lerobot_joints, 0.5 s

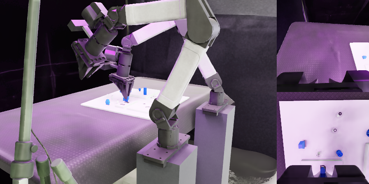R joints 29 120 94 -52 5 29, 357 -50 45, 21 2 -98, -1 -100 -2, 10. L joints 5 65 60 -36 4 3, 311 266 199, 75 -1 -67, 0 -100 1, 28. Camera -328 951 382, 51 -82 -25, -85 -53 0
{"right_j1.pos": 28.8, "right_j2.pos": 120.1, "right_j3.pos": 93.8, "right_j4.pos": -52.3, "right_j5.pos": 5.2, "right_j6.pos": 28.8, "right_grip.pos": 13, "left_j1.pos": 4.6, "left_j2.pos": 65.4, "left_j3.pos": 59.6, "left_j4.pos": -36.1, "left_j5.pos": 3.9, "left_j6.pos": 2.7, "left_grip.pos": 38}

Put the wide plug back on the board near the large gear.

{"right_j1.pos": 26.1, "right_j2.pos": 114.2, "right_j3.pos": 92.0, "right_j4.pos": -52.6, "right_j5.pos": 4.7, "right_j6.pos": 26.0, "right_grip.pos": 0, "left_j1.pos": 4.6, "left_j2.pos": 65.4, "left_j3.pos": 59.6, "left_j4.pos": -36.1, "left_j5.pos": 3.9, "left_j6.pos": 2.7, "left_grip.pos": 37}
